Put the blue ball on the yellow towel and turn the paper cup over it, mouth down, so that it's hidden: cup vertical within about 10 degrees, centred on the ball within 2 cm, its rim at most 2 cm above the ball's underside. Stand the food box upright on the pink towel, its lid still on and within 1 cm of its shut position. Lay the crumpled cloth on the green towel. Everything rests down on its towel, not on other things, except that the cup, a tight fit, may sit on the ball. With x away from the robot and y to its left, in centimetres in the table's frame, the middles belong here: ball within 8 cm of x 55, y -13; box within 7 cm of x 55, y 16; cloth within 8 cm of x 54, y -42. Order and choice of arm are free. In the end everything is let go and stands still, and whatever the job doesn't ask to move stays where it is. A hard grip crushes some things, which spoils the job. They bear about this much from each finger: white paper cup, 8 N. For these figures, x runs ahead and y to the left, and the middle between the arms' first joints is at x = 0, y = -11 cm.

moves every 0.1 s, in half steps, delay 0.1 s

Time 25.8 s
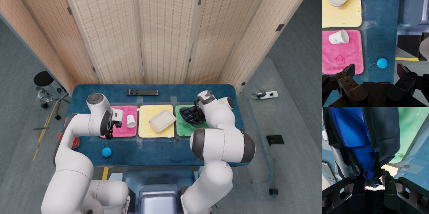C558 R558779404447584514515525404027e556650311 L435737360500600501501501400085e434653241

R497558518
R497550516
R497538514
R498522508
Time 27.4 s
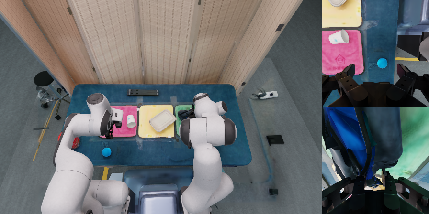C558 R556797409447584514515526404027e549660327 L435737360500600501501501400085e434653241

R500506500
R500506498
R500506498
R500504498
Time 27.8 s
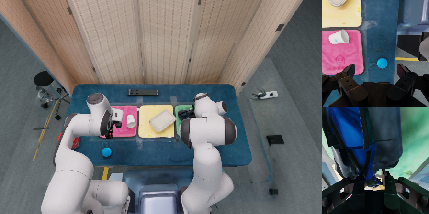C558 R556797409447583514515526405027e549660327 L435737360500600501501501400085e434653241

R500504498
R500504498500500500540
R500504498500500500540
R500504498500500498540
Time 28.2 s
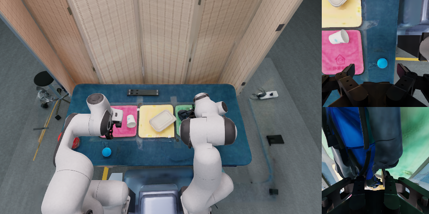C558 R556797409447583514515526404031e549660327 L435737360500600501501501400085e434653241

R502500502500500498535
R500490502500500500526
R500486500500500502516
R504466496500500500508
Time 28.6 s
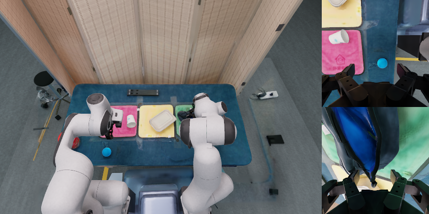C558 R556797409447584514515526405066e550660327 L435737360500600501501501400085e434653241

R510452495
R510432493
R510428493
R511428491
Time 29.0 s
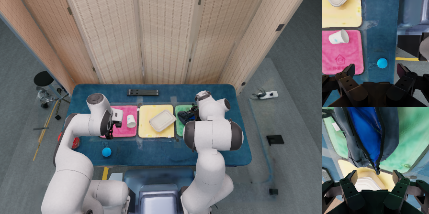C558 R558787409447583515514527405070e553655320 L435737360500600501501501400085e434653241

R513428491
R510442493
R506456492
R502482494
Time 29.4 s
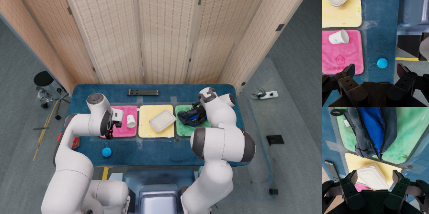C558 R560773408447583515514527405070e558650310 L435737360500600501501501400085e434653241

R500496496
R500502496
hold
hold
